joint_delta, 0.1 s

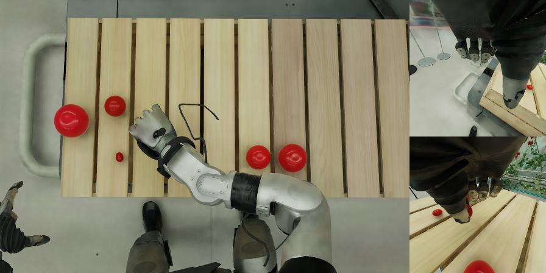R joints -49 -19 69 3 -41 30 17, 288 29 317, -3 1 -100, -78 -62 2, 25, tips -7 -84 134, -9 -124 138, 3 -89 86, 15 -87 85, 32 -94 83. L joints 63 71 37 -48 2 33 -7, 170 253 375, 3 -42 -90, 93 34 -13, 93, tips -9 50 135, -13 165 126, 9 88 86, 22 90 84, 38 96 78. Camera 183 -59 1105, 12 -2 -99, -14 -99 1

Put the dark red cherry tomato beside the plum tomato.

R537496535417448578520492t500500500m500500500 Lm500500500r500500500
